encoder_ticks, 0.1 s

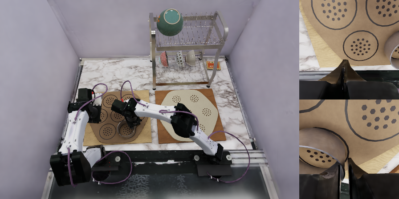R joints 67 136 118 -62 9 41, 186 132 46, 17 7 -98, 43 -90 1, 9. L joints 7 62 47 -57 4 9, 191 327 118, 32 -2 -95, -5 -100 0, 0. Camera -165 40 972, 50 0 -87, -1 -100 0
2809,3600,3386,1340,2146,2510,9,2125,2751,2585,1404,2088,2155,0

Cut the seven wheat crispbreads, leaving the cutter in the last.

2808,3601,3396,1331,2146,2509,0,2125,2751,2585,1404,2088,2155,0
